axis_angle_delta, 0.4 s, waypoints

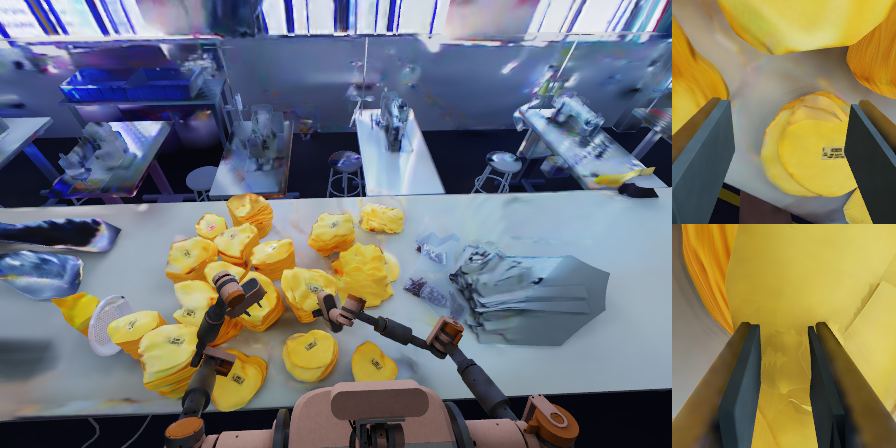R 522 111 185, 58 30 -76, 71 27 65, 16. L 449 351 321, 16 -9 -98, 58 -80 17, 42. Camera -68 76 1349, 67 -3 -74, -4 -100 0

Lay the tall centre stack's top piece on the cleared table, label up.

right position: -6.5 -4.3 6.0; rotation: 0.07 0.91 -0.40 28.7; gripper: 0.0
left rotation: 0.69 0.36 0.63 0.1; gripper: 4.2
